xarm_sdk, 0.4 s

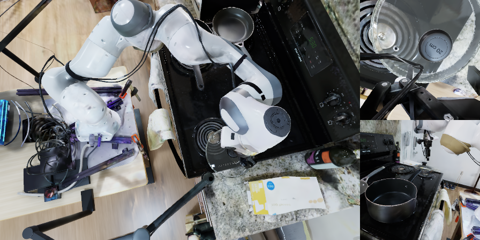R 502 -323 180, -9 -7 -99, 40 -92 3, 75. Camera 287 -370 961, 7 28 -96, 97 -25 0
arm.set_servo_cartesian([501.9, -323.2, 179.8, 178.4, 6.3, 23.5])
arm.set_gripper_position(718)

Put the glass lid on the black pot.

arm.set_servo_cartesian([521.2, -307.4, 183.9, 180.3, 4.2, 24.1])
